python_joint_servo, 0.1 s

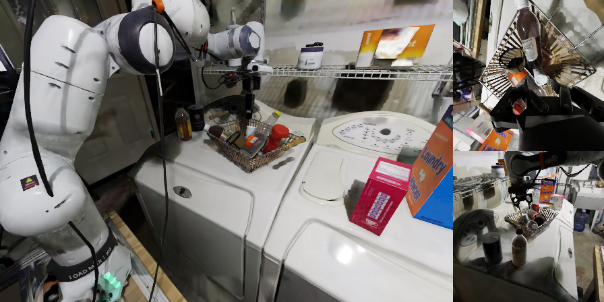R joints 0 34 1 -68 -8 89 64, 663 -23 148, -23 -12 -97, 85 47 -26, 59. Camera 44 -447 423, 63 58 -51, 66 -75 -4
arm.servo_j([0.006, 0.588, 0.010, -1.192, -0.135, 1.555, 1.114])
arm.gripper.move(0.059)

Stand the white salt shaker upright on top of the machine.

arm.servo_j([0.004, 0.632, 0.005, -1.123, -0.147, 1.515, 1.094])
